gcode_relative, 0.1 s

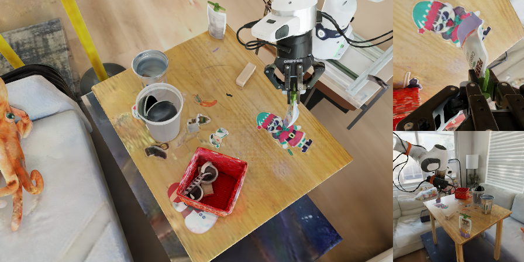R 542 185 150, 17 45 -88, -60 75 27, 17. Camera 985 340 775, -30 -35 -89, -75 66 -1

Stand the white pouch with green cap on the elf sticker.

G91 G1 X0.1 Y0.0 Z-4.3 A0.0 B0.0 C0.0 S0.0
